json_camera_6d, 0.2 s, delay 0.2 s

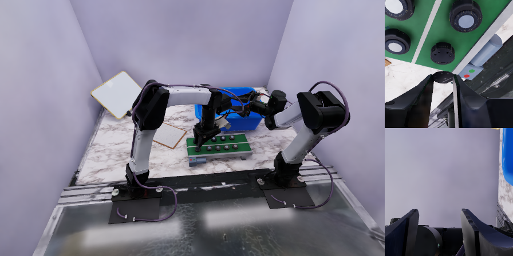R 193 -120 852, -86 -38 33, -9 76 64, 46. L 33 67 826, -2 74 67, 51 58 -64, 22. Camera 710, 0 -73 -68
{"right": {"position": [0.193, -0.120, 0.852], "rotation": [0.494, -0.523, 0.694, -0.095, 0.762, 0.641], "gripper": 0.046}, "left": {"position": [0.033, 0.067, 0.826], "rotation": [0.863, -0.327, 0.386, 0.505, 0.583, -0.636], "gripper": 0.022}}

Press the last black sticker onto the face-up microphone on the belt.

{"right": {"position": [0.193, -0.120, 0.852], "rotation": [0.496, -0.522, 0.694, -0.095, 0.762, 0.641], "gripper": 0.046}, "left": {"position": [0.033, 0.072, 0.832], "rotation": [0.862, -0.324, 0.389, 0.506, 0.587, -0.632], "gripper": 0.012}}
